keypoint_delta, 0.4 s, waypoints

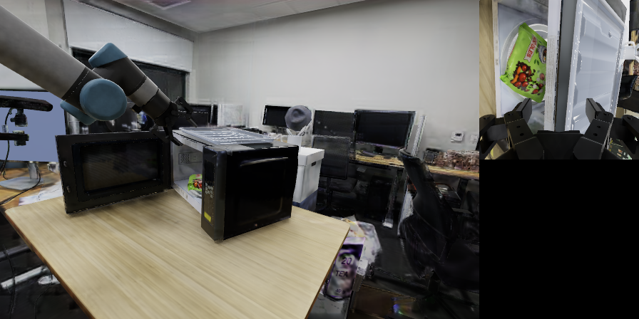R -163 100 731, 57 67 47, 52 -74 43, 68. Camera 371, 1 23 97, 100 -6 0

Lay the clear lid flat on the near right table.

R510519505512482510488516491
